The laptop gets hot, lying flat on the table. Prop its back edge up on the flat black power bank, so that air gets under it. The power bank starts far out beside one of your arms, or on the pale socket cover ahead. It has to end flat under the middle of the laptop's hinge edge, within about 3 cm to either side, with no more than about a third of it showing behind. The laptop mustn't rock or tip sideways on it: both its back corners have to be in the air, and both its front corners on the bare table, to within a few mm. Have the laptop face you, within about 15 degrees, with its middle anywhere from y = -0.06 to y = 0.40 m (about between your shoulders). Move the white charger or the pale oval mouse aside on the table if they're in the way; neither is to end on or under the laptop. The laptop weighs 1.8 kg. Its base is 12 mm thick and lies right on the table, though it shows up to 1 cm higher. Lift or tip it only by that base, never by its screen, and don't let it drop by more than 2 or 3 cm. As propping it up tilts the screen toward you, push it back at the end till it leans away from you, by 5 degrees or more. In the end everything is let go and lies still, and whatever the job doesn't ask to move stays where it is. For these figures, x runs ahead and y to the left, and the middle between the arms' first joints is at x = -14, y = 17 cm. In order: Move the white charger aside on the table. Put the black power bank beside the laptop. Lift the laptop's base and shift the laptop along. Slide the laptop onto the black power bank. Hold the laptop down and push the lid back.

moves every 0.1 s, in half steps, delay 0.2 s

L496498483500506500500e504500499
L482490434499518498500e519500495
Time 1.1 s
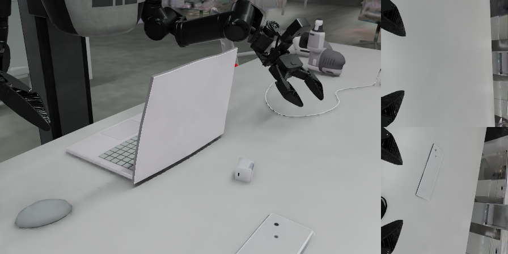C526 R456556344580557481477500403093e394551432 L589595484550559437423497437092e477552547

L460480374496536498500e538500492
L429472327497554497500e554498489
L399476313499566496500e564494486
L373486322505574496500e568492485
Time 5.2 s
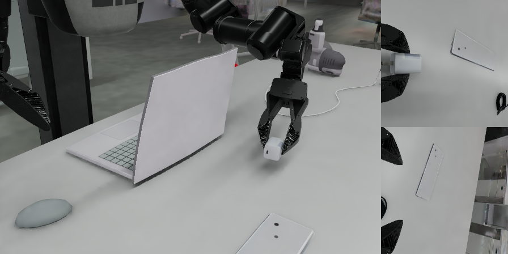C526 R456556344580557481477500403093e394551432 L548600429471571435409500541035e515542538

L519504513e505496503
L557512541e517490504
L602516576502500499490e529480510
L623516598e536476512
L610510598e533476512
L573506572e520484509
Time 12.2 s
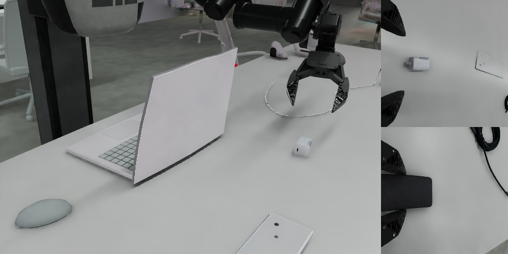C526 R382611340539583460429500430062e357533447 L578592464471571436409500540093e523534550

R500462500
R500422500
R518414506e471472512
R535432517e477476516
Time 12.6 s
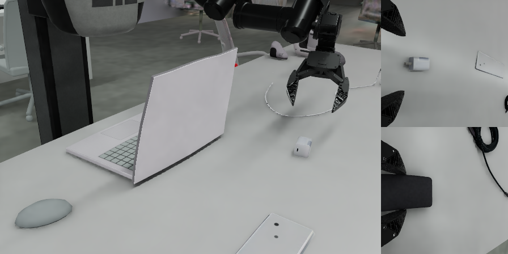C526 R383603341539583460428501430062e356532448 L578592464471571436409500540093e523534550

R544446531
R546448530
R526466515
R508486504
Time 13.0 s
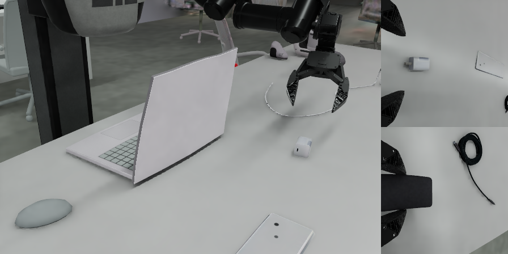C526 R391592346539583460429500430062e354529450 L578592464471571436409500540093e523534550

R496498498
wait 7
R508502501e502502499
R535510502502494496490e508508491
R578518506504486489490e516518482
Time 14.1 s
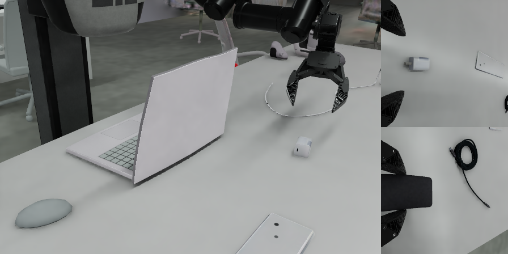C526 R391592345539583460428500430062e354530450 L578592464471571436409500540093e523534550

R617526509504478483490e527528473
R651530515505472481490e535534463
R679528525506464479490e544538456
R704522536505458478490e552542447
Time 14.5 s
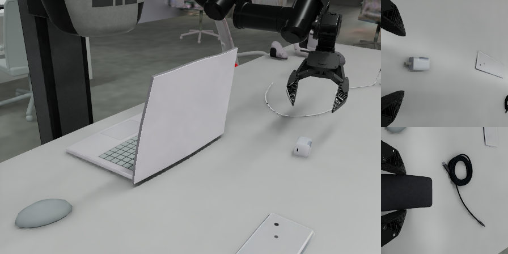C526 R411596347551580468439508421062e358534446 L578592464471571436409500540093e523534550

R720512548504454476490e559540443
R727504566502448477490e565538438
R727494582501442479490e571532433
R720486598499438483490e575528430
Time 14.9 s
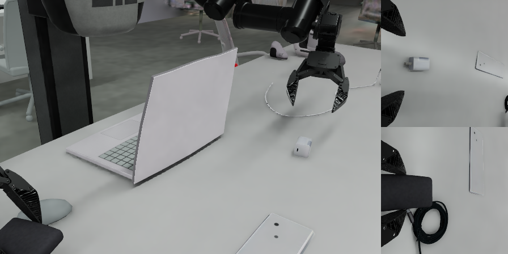C526 R453600357570571490469517407062e369541435 L578592464471571436409500540093e523534550

R701480611496436485490e577520430
R679478619493436488490e577512430
R654482622489436493490e576504432
R624488621485436497490e574498433
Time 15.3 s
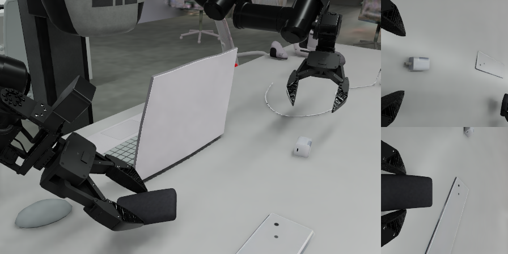C526 R496596381573564524519515403062e385545420 L578592464471571436409500540093e523534550

R596494615484436500490e571490436
R567506603483440504490e567486439
R545512585480444507490e560482444
R525520570479448509490e554478450
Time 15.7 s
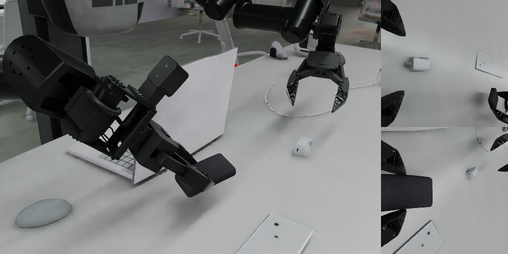C526 R513596402557568545558505418062e398543408 L578592464471571436409500540093e523534550

R509524552479454509490e547476456
R497526534481460511490e538478461
R489524522482468510490e531478469
R489520512485474507490e524482475
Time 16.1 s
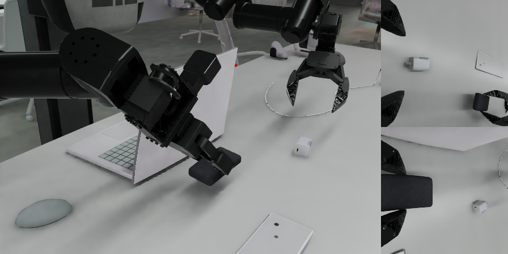C526 R514601412539577550578501437062e406540401 L578592464471571436409500540093e523534550

R489516506488480507490e519486482
R493510501494490505490e513490487
Re505496493
hold
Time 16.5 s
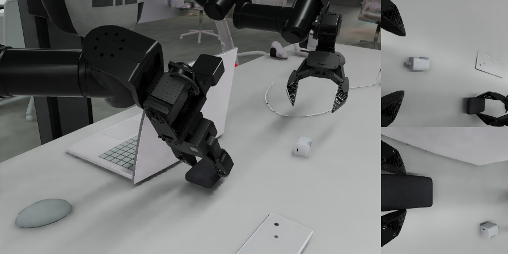C526 R512604413529583548586500448062e409537397 L578592464471571436409500540093e523534550

hold
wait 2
R498508507
R493518514
R487526519
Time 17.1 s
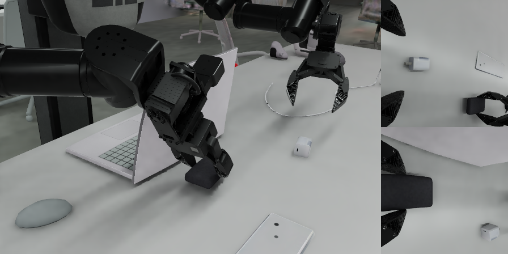C526 R512605414529583548586500448062e409537397 L578592464471571436409500540093e523534550

R487526522
R490526516
R492526512
R495518507498500501514
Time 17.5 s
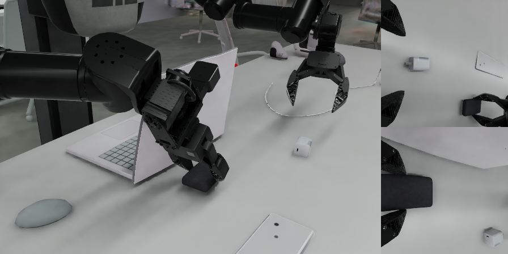C526 R510610416529583548586500449062e408538398 L578592464471571436409500540093e523534550

R497508505498500501512
R498502504500500500511
R500502503500500500505
hold
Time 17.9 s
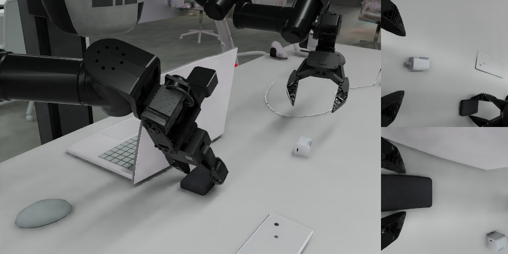C526 R510611417529583548586500449072e408538398 L578592464471571436409500540093e523534550

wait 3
R493484488
R485466476
R488452455
R496448446
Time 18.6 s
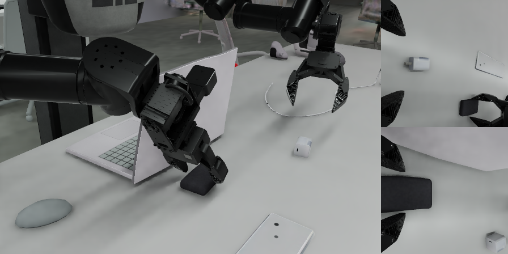C526 R508608415528583548586500449073e407537397 L578592464471571436409500540093e523534550

R504466461
R506484482
hold
hold
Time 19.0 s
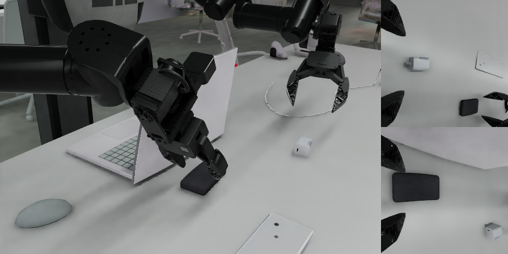C526 R508602408529583547586500448073e406535394 L578592464471571436409500540093e523534550

R494498492506500501500 L490500503500498503500
R490498485510500502500 L479502509498496504500
R485502473508502504500 L475504513498494507500
R487500475508502501500 L476504515501494507500
R487500475510502502508 L476502515499494506500
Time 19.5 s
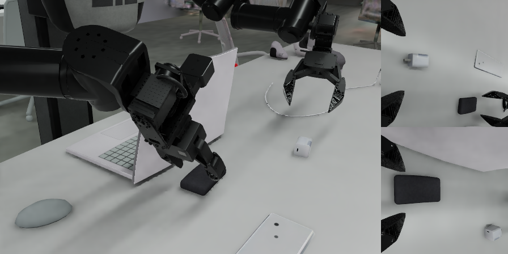C526 R505602407528580553586504449073e405534393 L574592465470570435408496538093e520536553

R485500476510504502508 L476502515498494507500
R486498477510504502510 L474504516499494508500
R482500478510504502507 L476502515499494506500
R481502480509504505508 L476502515499494506500
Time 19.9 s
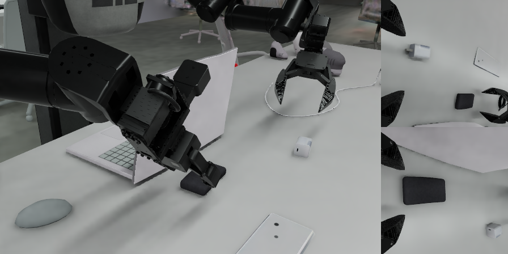C526 R503602403527577557585509448081e405534392 L570593468470568433407492535093e516537556

R482500481511506504506 L476504515501492507500
R483498483510506502508 L475502513501492507500
R481500480510506502505 L475502513499494506500
R479500484511506504500 L475502513498492507500
